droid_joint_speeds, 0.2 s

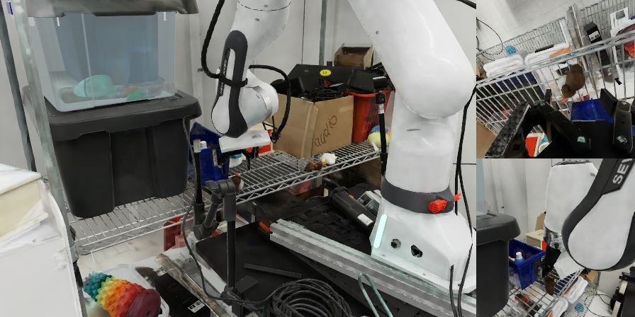R joints 39 34 -27 -133 5 175 29, 560 61 81, 24 -17 -96, 30 95 -9, 73. Camera -428 650 569, 80 -48 -37, -52 -85 -1

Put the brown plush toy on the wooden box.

[-0.14, 0.20, 0.10, 0.14, 0.00, 0.06, 0.00, 0.17]
